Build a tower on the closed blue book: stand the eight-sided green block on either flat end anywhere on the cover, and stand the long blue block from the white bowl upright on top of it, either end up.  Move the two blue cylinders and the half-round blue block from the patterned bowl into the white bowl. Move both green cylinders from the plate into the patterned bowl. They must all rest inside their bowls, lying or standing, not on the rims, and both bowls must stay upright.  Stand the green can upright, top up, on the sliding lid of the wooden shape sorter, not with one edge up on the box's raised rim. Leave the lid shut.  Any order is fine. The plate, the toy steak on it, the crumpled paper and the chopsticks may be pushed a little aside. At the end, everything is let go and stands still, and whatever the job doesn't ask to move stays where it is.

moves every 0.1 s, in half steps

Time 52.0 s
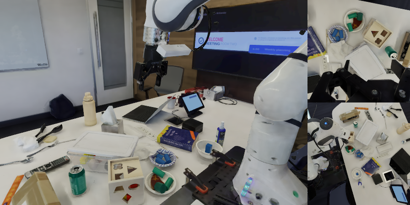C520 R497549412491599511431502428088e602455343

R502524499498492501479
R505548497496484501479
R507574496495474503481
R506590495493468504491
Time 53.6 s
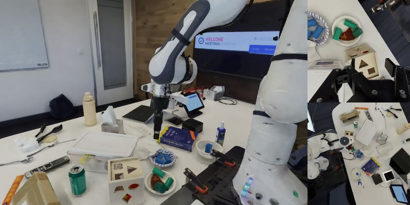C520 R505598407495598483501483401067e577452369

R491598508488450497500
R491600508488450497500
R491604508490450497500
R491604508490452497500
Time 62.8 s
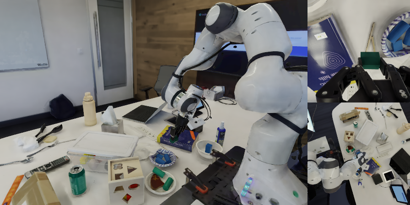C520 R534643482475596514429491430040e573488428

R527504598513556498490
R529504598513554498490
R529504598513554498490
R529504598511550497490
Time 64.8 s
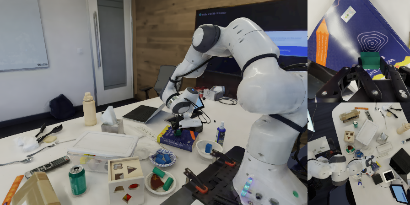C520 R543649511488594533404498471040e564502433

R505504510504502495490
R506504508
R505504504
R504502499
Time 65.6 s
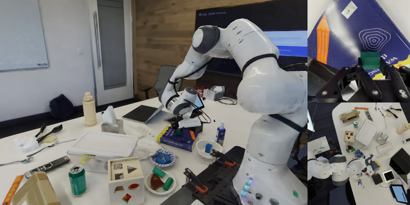C520 R543649513490593534404500472040e564503434

R504502495
R503502497
R503502497
R503502497
R503502497500500500521
R503502497500500500521
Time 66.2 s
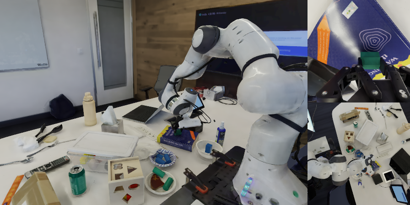C520 R544650512490593534404501472043e564504434

R501502496500500500521
R498498501499500502514
R491488508501500502505
R490484512
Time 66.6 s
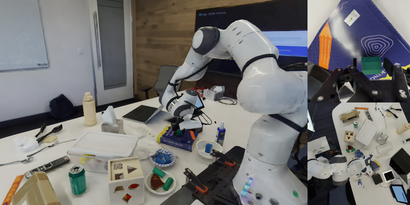C520 R545652511491594533404501472061e564504434

R490484512
R491484510
R494488505
R496492501
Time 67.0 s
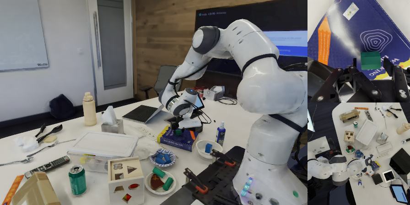C520 R544650513491593535404501472061e564504434

R497498497
R499500496
R495474494
R492446493
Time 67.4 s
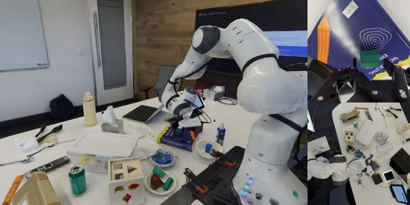C520 R543649513490593535404500472061e563503433

R490440491490490497500
R486444485483480495500
R489460482478470489500
R496478480475464486500
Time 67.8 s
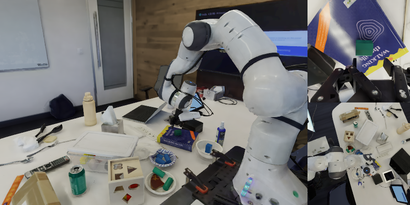C520 R540641513488596526408499460061e552496425

R506494481472462483500
R513500485472462481500
R512500493475462480500
R506500502477460481500
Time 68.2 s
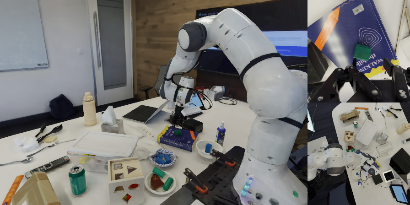C520 R541640510491599510418498442061e548495421

R500502506477458479500
R499508510478458475500
R500512513481458473500
R500516515481458472500
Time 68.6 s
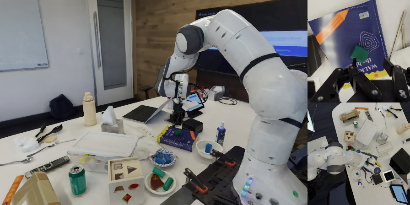C520 R540638508500600497432497426061e545496421

R499518516484458470500
R501516519484456468500
R501516519486456469500
R503514520487454467500
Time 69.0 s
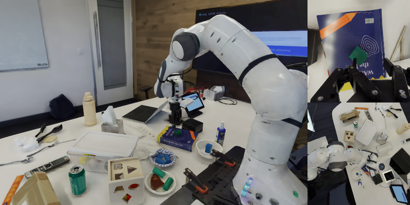C520 R540638508515598489448498415061e542501421

R503514520489452467500
R502512521489452467500e472556502
R500512521491450466500e471554500
R500510521491450466500
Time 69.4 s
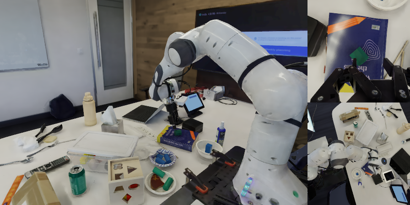C520 R540638508532594488468499405061e538506420

R501510519493452467500
R501508519493452467500
R501508519496452465500
R498508520498450464500
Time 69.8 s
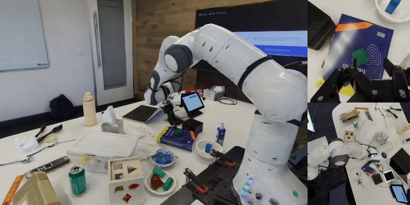C520 R540638508545589493486499401061e534509418

R498508520500450465500
R497506518500450465500
R496506520503450463508
R494506519504450466508
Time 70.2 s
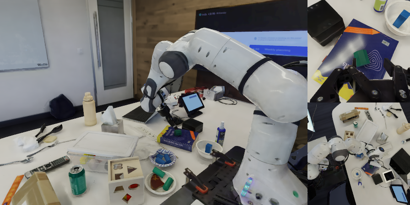C520 R540638509561579506510499401066e527514413

R496512520505460474506
R498520520505470483500
R504524522503478488500
R506524523503482490500
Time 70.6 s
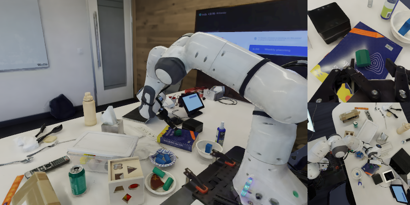C520 R540639509567573514521499402069e523517409

R504524522502482492500
R500520521504484495500
R494514519503486497500
R493510517503488497500
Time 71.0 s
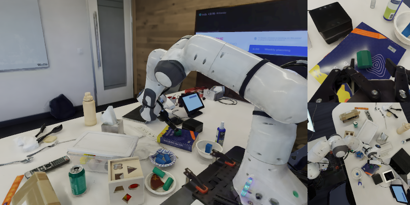C520 R541641510568572516524499403069e523519409

R494508515501490496500
R494506515501490496500
R495508515501490496500
R494508515501492498500
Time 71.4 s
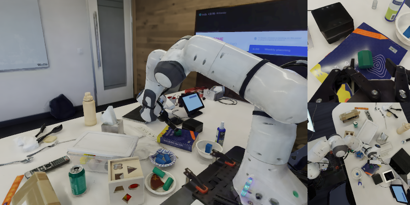C520 R541641510568571518527499404069e523520409

R495506511
R495504509
R498500506
hold
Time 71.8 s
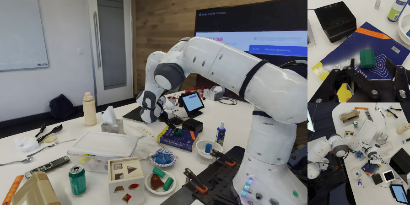C520 R540642512568570520529499404069e522521409

hold
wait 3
R508516500500500500492
R514526502500498500492
R518536503500496500493
